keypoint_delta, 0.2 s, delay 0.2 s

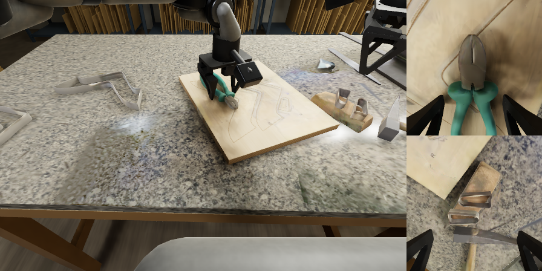R 316 176 378, 0 100 1, 51 -1 86, 89. L 47 283 428, 0 100 0, -91 0 -42, 61. Base. Camera 312, -1 72 70, 100 1 0

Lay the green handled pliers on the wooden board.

R500500500498500496503500504 L501450499487501492518500506 B500500500
